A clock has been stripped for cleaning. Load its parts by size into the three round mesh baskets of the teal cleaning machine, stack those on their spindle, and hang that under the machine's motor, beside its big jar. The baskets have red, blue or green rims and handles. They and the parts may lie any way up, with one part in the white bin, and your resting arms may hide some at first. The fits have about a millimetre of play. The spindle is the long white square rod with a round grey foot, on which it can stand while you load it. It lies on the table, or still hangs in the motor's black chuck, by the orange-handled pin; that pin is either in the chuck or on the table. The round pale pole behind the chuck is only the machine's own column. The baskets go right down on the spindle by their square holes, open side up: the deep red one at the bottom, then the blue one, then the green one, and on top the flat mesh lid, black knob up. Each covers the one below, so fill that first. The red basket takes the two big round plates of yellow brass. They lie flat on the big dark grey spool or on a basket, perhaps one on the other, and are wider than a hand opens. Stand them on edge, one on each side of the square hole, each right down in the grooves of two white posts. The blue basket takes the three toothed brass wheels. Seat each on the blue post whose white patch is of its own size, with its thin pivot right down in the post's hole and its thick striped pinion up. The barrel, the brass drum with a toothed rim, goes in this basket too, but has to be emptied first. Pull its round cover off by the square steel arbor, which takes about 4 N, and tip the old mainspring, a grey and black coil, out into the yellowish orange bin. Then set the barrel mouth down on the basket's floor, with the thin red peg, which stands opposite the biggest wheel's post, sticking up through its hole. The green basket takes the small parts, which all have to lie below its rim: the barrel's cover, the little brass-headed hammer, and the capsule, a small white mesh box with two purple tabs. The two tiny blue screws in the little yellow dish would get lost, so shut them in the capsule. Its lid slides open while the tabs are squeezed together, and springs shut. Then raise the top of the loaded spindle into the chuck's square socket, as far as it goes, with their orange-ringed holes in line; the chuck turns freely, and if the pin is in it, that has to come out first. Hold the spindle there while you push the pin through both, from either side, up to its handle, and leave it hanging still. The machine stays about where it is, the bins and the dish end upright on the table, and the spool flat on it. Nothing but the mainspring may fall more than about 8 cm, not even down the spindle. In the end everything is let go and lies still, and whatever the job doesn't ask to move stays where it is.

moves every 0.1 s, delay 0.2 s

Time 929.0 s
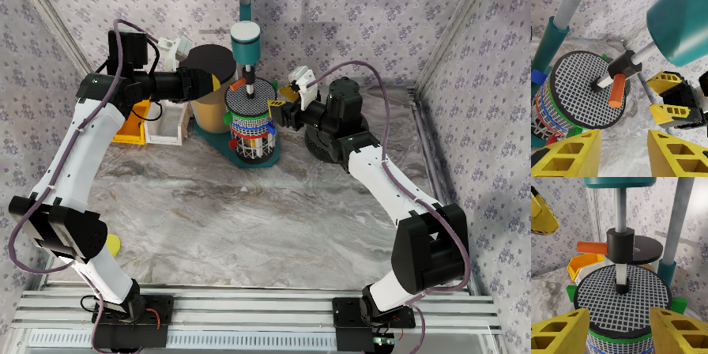C562 R500644382421516559560501580043 L467634380581543540559433455032

R499496499
R499496499
R499496499
R499496499
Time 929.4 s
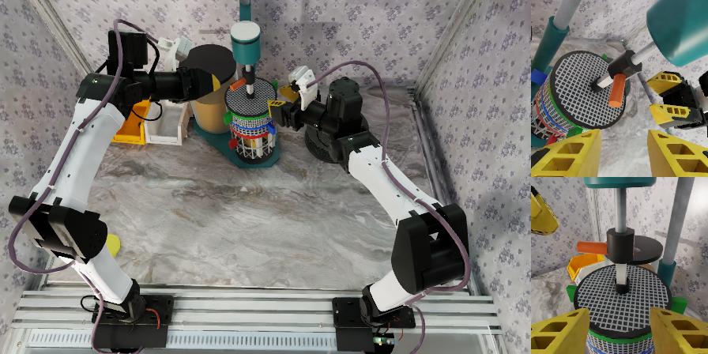C562 R500644382421516559560501580043 L467634380581543540559433455032

R499496499
R500497500
R500497500
R500497500
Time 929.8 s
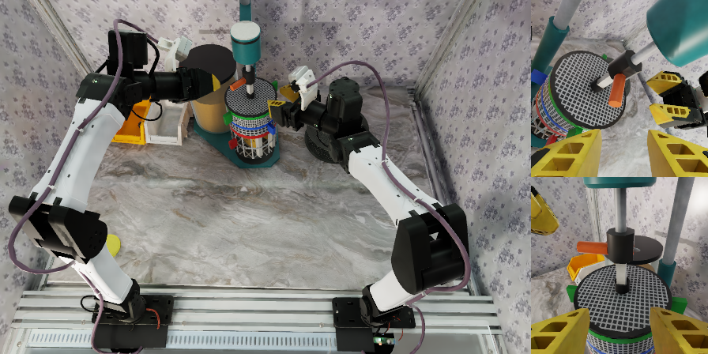C562 R500644382421516559560501580043 L467634380581543540559433455032

R500497500
R500497500
R500497500
R500497500
done
